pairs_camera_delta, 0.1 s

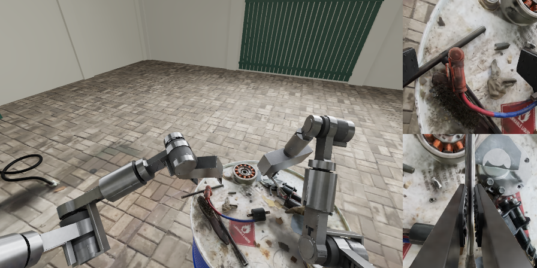R 276 161 764, -6 58 81, 94 -25 24, 5. L 27 189 771, 32 53 78, 94 -11 -31, 94. Base. Camera 688, 0 -83 -55

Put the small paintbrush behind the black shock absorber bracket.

R: position x=+59 y=-20 z=+31 rotation rx=+0.0 ry=+1.8 rz=-2.1 grip=-5 | L: position x=+0 y=+0 z=+0 rotation rx=+0.1 ry=+0.0 rz=+0.0 | base forward=+0 left=+0 turn_left=+0.0
